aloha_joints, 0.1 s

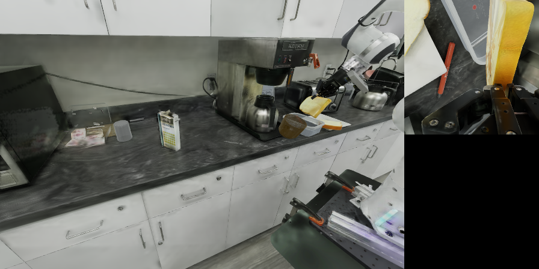R joints -47 8 -4 -123 47 122 -50, 342 449 364, -36 47 -80, -75 37 55, 8. Camera -636 45 619, 47 74 -48, 84 -54 -1
[-0.818, 0.134, -0.063, -2.155, 0.813, 2.136, -0.869, 0.09]

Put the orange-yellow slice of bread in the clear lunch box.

[-0.821, 0.188, -0.047, -2.087, 0.780, 1.992, -0.982, 0.00]
